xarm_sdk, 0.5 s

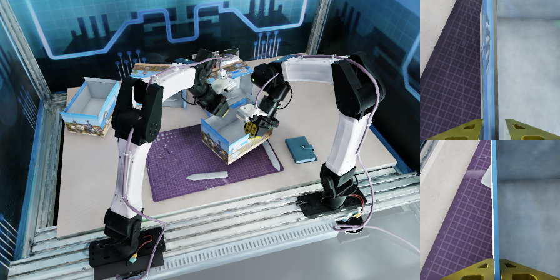R 225 -114 112, -25 54 -80, 91 42 0, 2. L 348 -52 123, 10 -52 -85, -90 -41 14, 14. Camera -438 176 856, 67 -16 -73, -24 -97 -1
right.set_servo_cartesian([224.7, -114.4, 111.9, -179.7, -36.6, 114.5])
right.set_gripper_position(17)
left.set_servo_cartesian([347.5, -51.7, 123.1, 170.4, -30.4, -60.8])
left.set_gripper_position(128)

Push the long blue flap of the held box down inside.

right.set_servo_cartesian([224.7, -114.4, 111.9, -179.6, -36.6, 114.4])
right.set_gripper_position(0)
left.set_servo_cartesian([349.2, -52.8, 118.7, 170.4, -30.4, -60.3])
left.set_gripper_position(36)
